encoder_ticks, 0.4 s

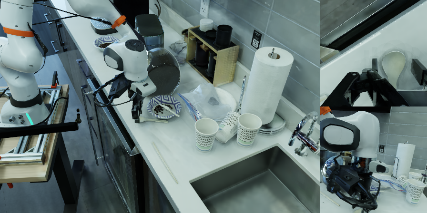R joints -120 -27 109 -136 41 139 -32, 479 -114 26, 0 0 -100, 17 99 0, 56. Camera 506 -1091 921, 5 76 -65, 100 -6 0
686,1737,3283,496,2511,3628,1678,56

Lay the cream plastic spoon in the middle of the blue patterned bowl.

654,1727,3320,497,2539,3644,1657,55
